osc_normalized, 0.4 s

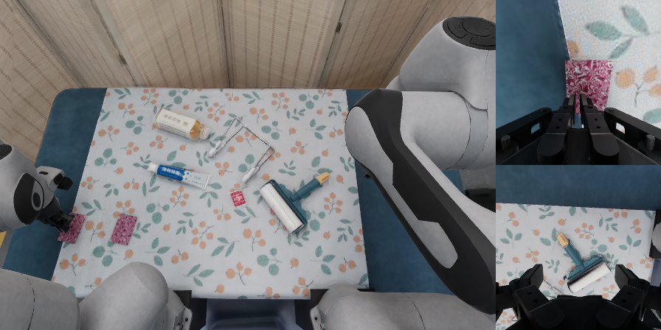R 329 -250 312, 0 1 -100, -100 0 0, 85. L 236 551 29, -27 6 -96, -21 -98 -1, 7. Camera 66 3 884, 39 0 -92, -1 -100 -1

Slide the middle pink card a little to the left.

[0.000, 0.000, 0.000, 0.000, 0.000, 0.000, -1.00, -0.003, -0.003, 0.046, 0.000, 0.000, 0.000, 0.83]
